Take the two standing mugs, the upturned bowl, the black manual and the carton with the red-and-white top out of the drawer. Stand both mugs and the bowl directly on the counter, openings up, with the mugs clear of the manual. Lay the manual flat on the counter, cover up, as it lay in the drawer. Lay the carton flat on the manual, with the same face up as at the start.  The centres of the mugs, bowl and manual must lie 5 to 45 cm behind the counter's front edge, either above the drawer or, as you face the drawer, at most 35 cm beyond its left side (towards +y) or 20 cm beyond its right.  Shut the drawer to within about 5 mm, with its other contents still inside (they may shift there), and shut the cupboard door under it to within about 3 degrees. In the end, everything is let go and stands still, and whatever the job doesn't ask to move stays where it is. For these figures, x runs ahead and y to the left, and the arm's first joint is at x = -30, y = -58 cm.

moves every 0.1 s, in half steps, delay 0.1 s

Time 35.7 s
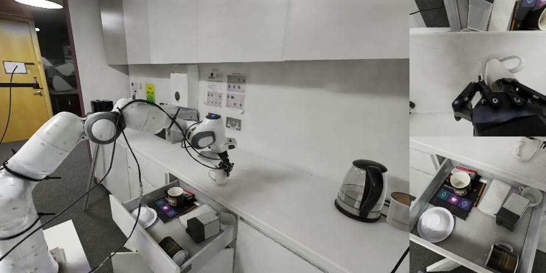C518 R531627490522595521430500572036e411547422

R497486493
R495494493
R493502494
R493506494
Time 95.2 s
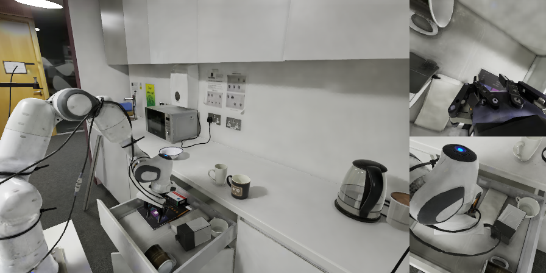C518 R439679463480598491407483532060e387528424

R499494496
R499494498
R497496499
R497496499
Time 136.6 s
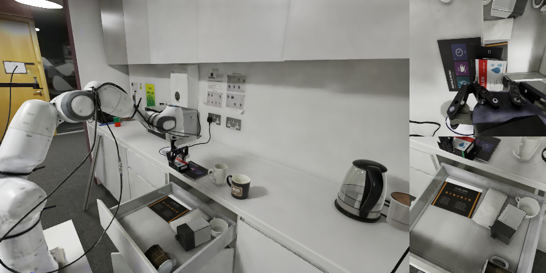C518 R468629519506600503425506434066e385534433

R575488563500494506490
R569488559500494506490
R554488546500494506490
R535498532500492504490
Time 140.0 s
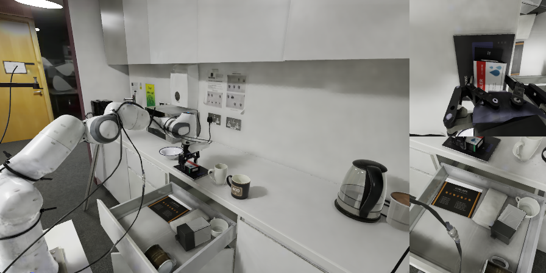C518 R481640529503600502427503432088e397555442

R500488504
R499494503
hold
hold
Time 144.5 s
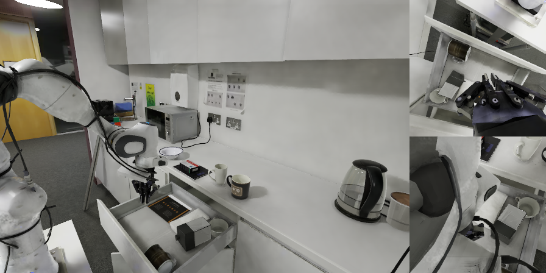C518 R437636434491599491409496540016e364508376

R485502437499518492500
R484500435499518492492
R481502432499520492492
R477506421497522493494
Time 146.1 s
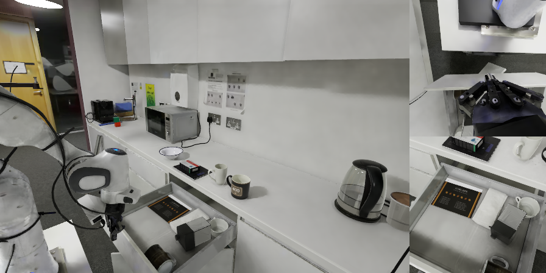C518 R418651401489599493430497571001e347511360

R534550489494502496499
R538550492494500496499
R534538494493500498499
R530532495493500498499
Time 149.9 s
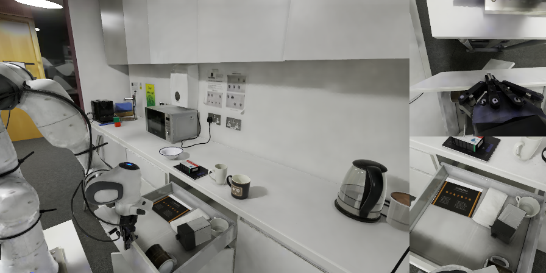C518 R428665407490599493431498573001e371509384

R580508566504496488499
R591508577506496483499
R598510583508496482499
R594512580506496483499
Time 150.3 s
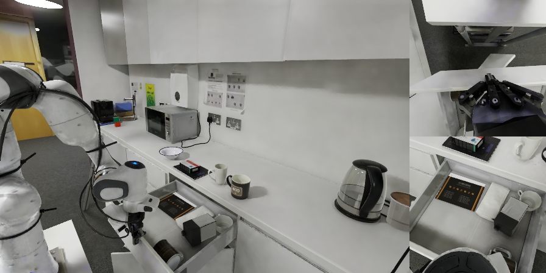C518 R437666415495600498431498573001e374510391

R594512580506496483499
R594514578507498485499
R588516574507498485499
R588518574509498484499
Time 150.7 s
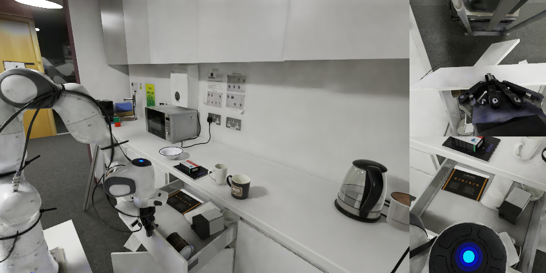C518 R448666426503600504431499572001e378513400

R588522576511498483499
R585524573511498485499
R588526574511498485499
R588530576513498484499
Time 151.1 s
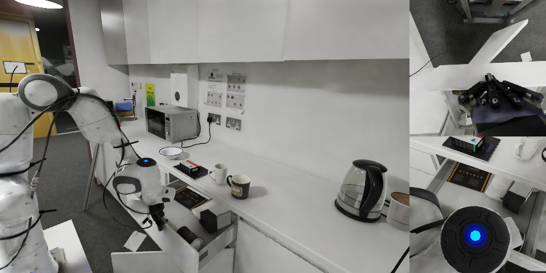C518 R458667435511599510431500572001e384517406

R587530576513498484499
R588532580513498484499
R587534583515498484499
R585534583515500484499
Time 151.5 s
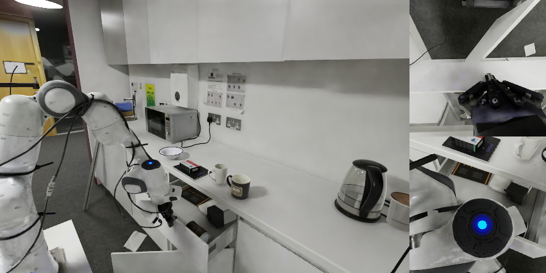C518 R468669444519597517430501572001e391522409

R586536585518500485499
R587536589518500485499
R586534585518500485499
R587534589520500484499e609580467
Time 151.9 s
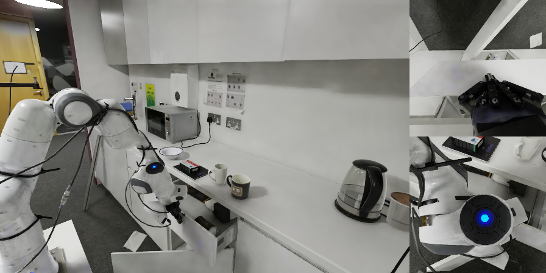C518 R477672453527594523430502572001e402528408

R588532593520500484499
R582530587520500486499
R584526588519502488499
R585522590517500489499
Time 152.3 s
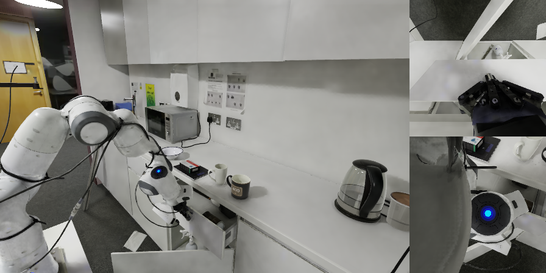C518 R487676461533590529430502572001e413537405

R571516576514500492499
R568512577512500491499
R564510572510500492499
R554508565508498493499
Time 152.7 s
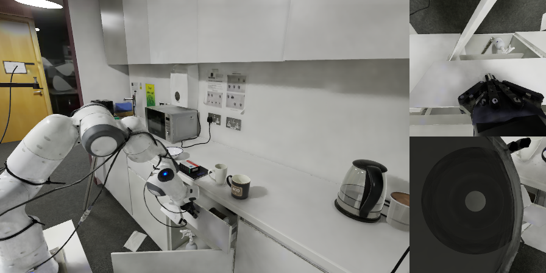C518 R495677469536587533431501572001e418543405

R548508559506498493499
R544508554507498495499
R539508552506498498499
R535508547
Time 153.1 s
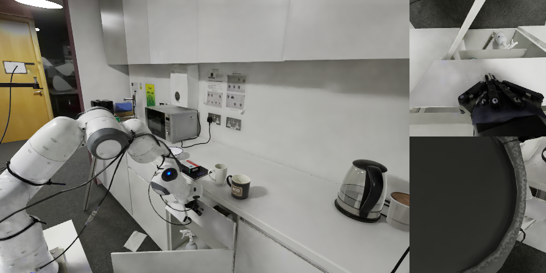C518 R499677473538586534431502572001e419546409

R532508546
R530506544507500502499
R527506543507500502499
R527506543507500502499
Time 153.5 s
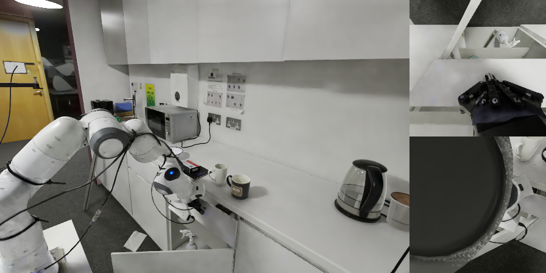C518 R502678475539586534430504571001e418548412

R524506540508502503499
R520506535508502503499
R515506533508502503499
R511506530508500503499
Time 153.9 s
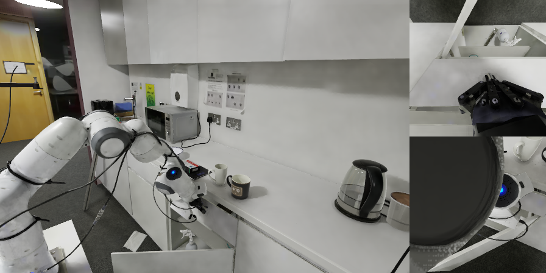C518 R504678477539585534430504571001e418549414

R510506526506500504499
R510506526506500504499
R507506525506500504499
R506506521
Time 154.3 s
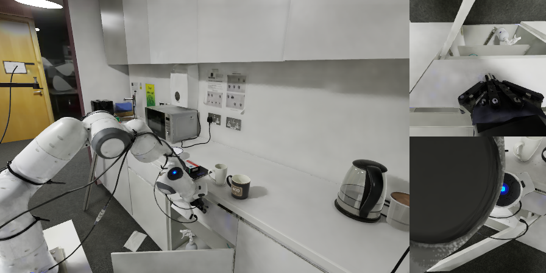C518 R505678478538585535431501572001e418549414

R505502519
R506498517
R508496516
R508494516
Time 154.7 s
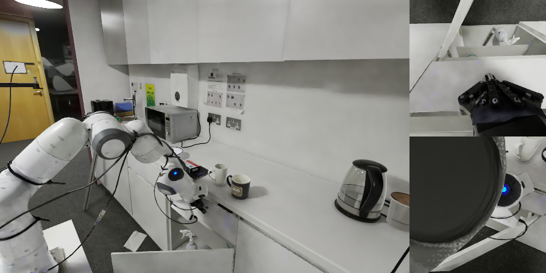C518 R504679478537586536431500572001e419550414

R508494516
R508494516
R508494516
R508494516
R508494516
R508494516
R494498489500500500499
R478502464497500503499
R463506437494500507499
R460506434492498507500
R447506415490498508499
R434500405488496509500
R423496392487494511500
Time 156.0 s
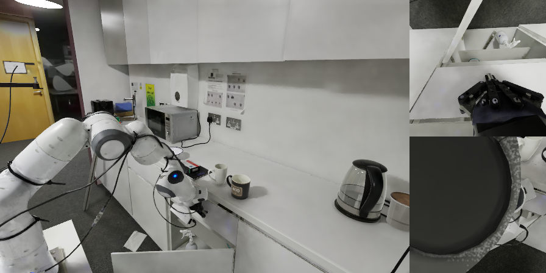C518 R502682471535587533432499574001e419549411

R430490407488494509500
R425488404488494509500
R421488404489492511499
R414490396487492511500
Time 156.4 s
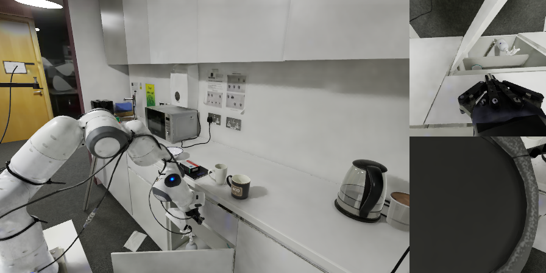C518 R497684461532590529433500574001e419545407

R423488409489494511499
R422488406489494511500e473444452
R420490402489494511499e471444451
R414492391490494512499
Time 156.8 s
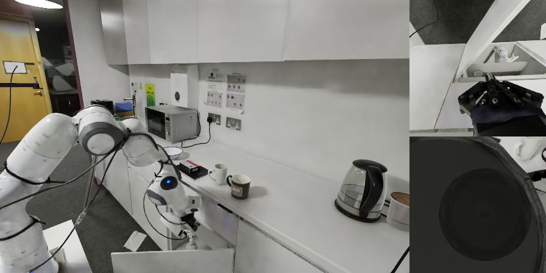C518 R492685450529592526431501573001e417542403

R422490407492496512499
R423492409491496510499
R420496408489494511499
R416500403487494511499
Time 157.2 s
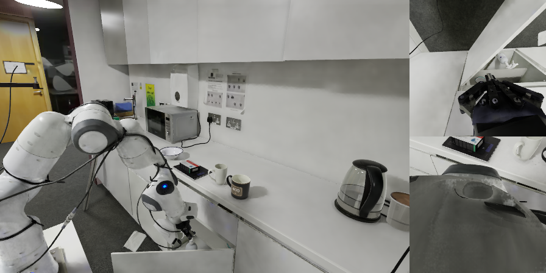C518 R486687439525594522433500574001e417539399

R425522409488492513499
R435540413486492514499
R450556429487492511500
R461570442487494511500
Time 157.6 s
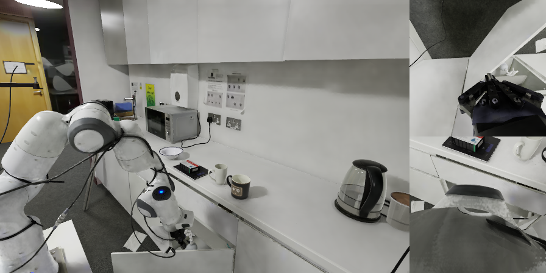C518 R480692429519596518432500574001e418540398

R466580468490494508500
R476584488491494505499
R482584504494494502499
R488584509493496498500
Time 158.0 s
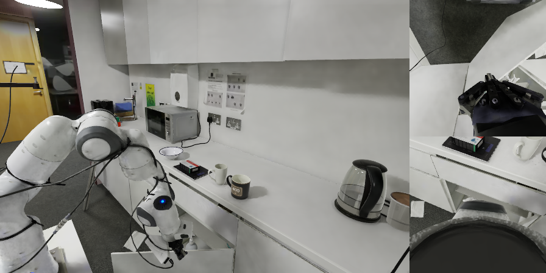C518 R477704428514598516432498573001e422547399

R492570518494496496499
R492556529496496495499
R493532537498496494499
R493514539498498494499
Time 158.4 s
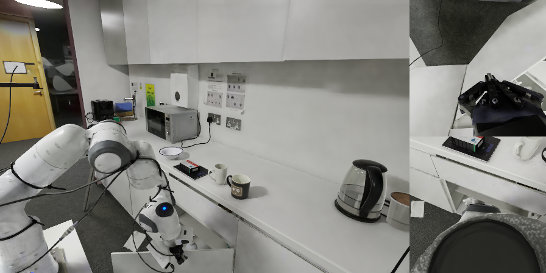C518 R476714433514598516431498572001e426556402

R493500537
R490494536
R491492548500502494499
R491494567503502490500
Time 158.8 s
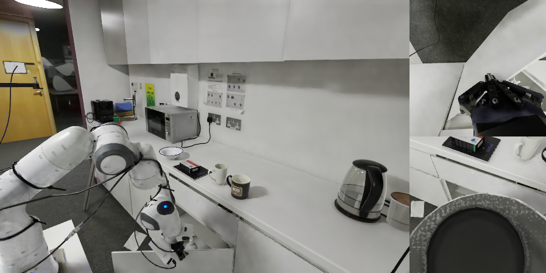C518 R477715440515597517429499571001e426559406

R491494557502502493500
R496494563503504490500
R502496568505504490500
R504496562505504490500
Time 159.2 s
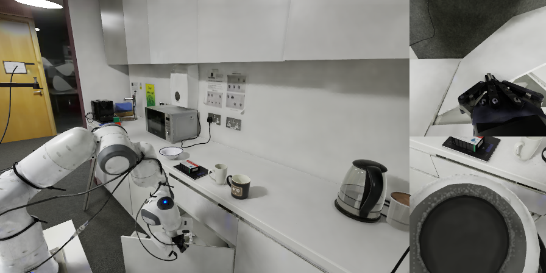C518 R477715453518596520429499570001e426561410

R510500565505506490500
R517500566505506490500
R520500563504506488500
R527500567506506487500
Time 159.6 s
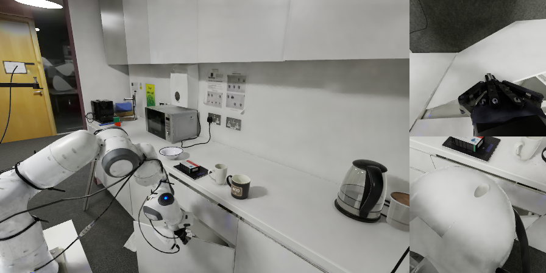C518 R480715465522594524429499570001e425565414

R532500567506506487500
R531500554505504490500
R535500553505504490499
R537502548505504490500
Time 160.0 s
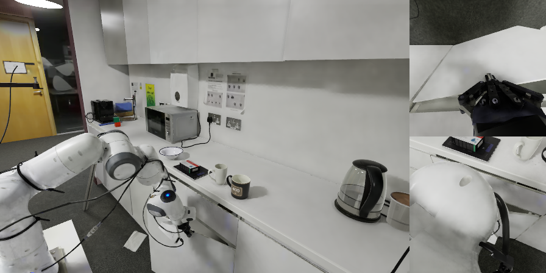C518 R485714476527592529429499570001e425570419

R535504542503506490500
R533504530502506493499
R528504524500504496500
R523504517
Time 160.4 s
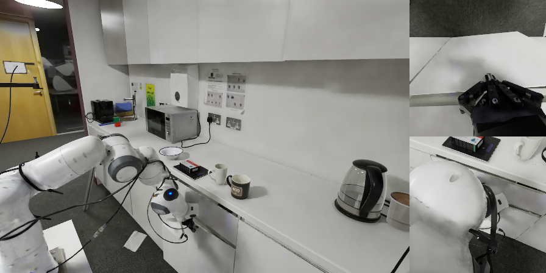C518 R491714484531590531429500571001e423575423

R519502512499504498500
R515502505
R506502500e498504505
R506502498e499502503
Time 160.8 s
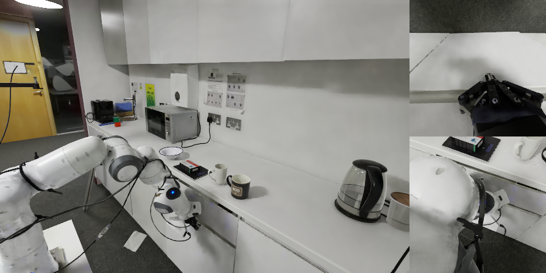C518 R494715487532589531430501571001e422577426

R506502500500502500499
R507500502
R511494507
R511492507
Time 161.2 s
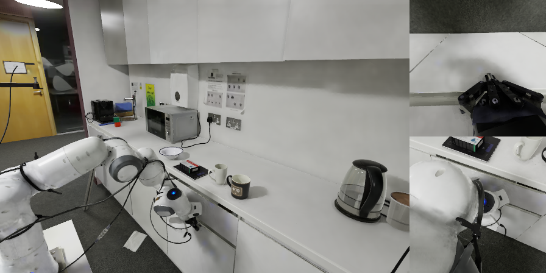C518 R495716487532590531430501572001e422578427

R509490507
R509488507
R509488507
R509488507
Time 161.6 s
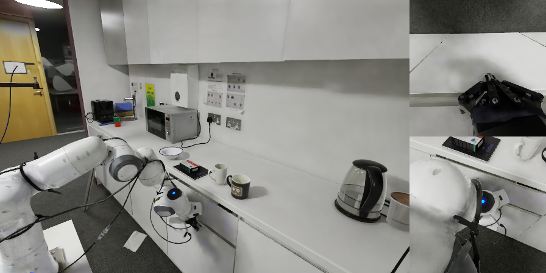C518 R495716487532590530430501572001e422578426

R509488507
R509488507
R509488507
R509488507
R509488507
R509488507
R509488507
R509488507
R489478487
R469468469
R449458449
R447458445
R427428431495498504514
R411398429490496508513
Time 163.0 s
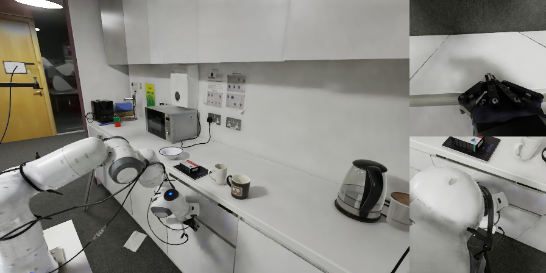C518 R492714484533589531432499573003e423573423

R399362436485494512529
R411378446486496509519
R407366445483496513518
R403362441480498516528
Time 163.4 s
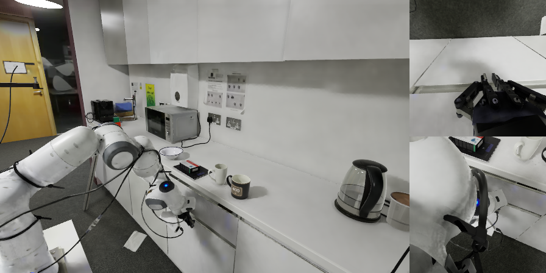C518 R484700482529591529430500572032e417558423

R417392439482500515519
R412378441484502515518
R404370438483504517528e359362494
R418402437487504516519
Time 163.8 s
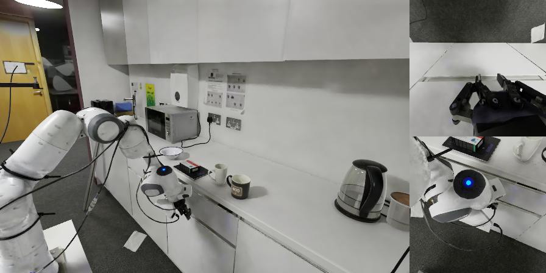C518 R477684480524595522429501570051e402542427

R411390435485504516518
R406384431484504519527
R398370427482504522518
R410400438487506518517
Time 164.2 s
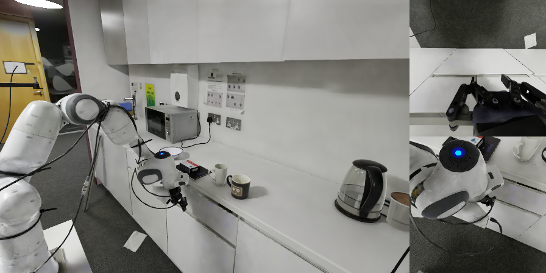C518 R470668477518597514429503570081e387530426

R424438445495506515507
R440478450498504511500
R456502450497504508500
R464510456496502506500
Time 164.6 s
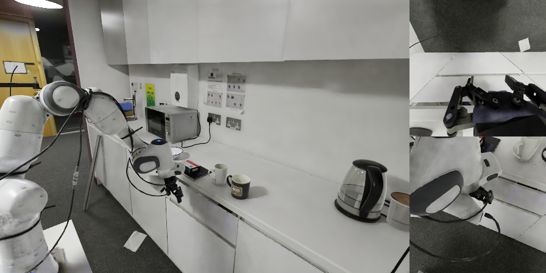C518 R465659475515598513430501571088e380522421

R466508461498502505500
R472504470
R479498478
R489496487
